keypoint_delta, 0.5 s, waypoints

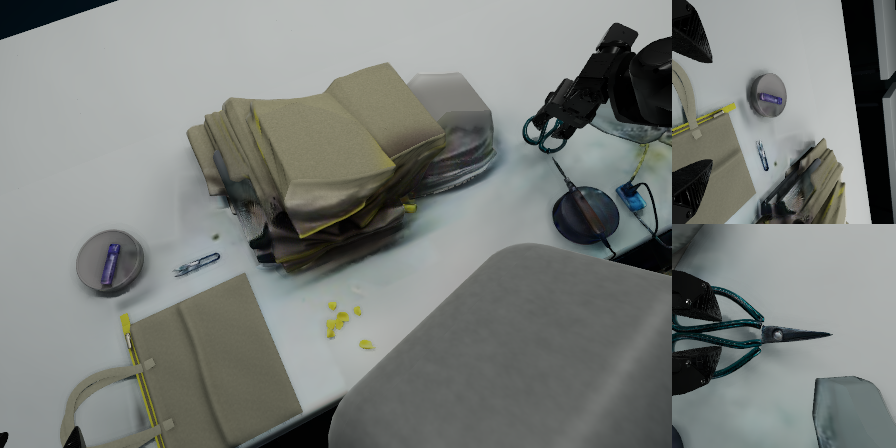R 470 791 506, 16 97 20, 83 -2 -56, 25. L -405 636 -69, -7 57 82, 100 1 8, 92. Camera 860, 0 94 34, 100 0 0

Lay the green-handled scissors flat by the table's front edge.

R498486505512498495484500515
